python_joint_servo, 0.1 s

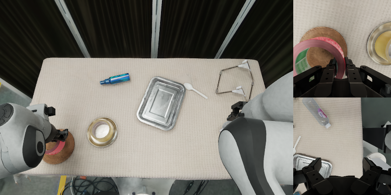R joints -1 -41 0 -154 0 113 46, 326 -254 308, -1 0 -100, -100 3 1, 85. L joints 15 -14 5 -169 -1 155 -39, 310 359 105, 1 -2 -100, 26 -97 2, 15. Camera 191 -6 873, 39 3 -92, 6 -100 0
right.servo_j([-0.018, -0.711, 0.001, -2.693, -0.002, 1.967, 0.802])
right.gripper.move(0.085)
left.servo_j([0.262, -0.238, 0.083, -2.948, -0.015, 2.709, -0.680])
left.gripper.move(0.015)

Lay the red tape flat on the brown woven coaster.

left.servo_j([0.292, -0.117, 0.068, -2.944, 0.024, 2.827, -0.772])
left.gripper.move(0.000)
